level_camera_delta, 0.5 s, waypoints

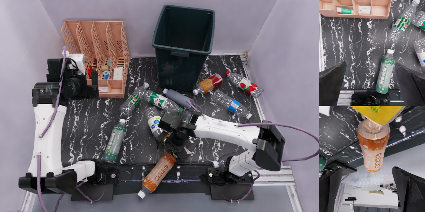R 36 825 253, -15 99 -6, 76 8 -64, 88. L -295 632 443, -1 71 70, 100 0 1, 88. Camera 947, 0 86 51, 100 0 0

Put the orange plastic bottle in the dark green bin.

R506516494495500492501 L500500500500500500501
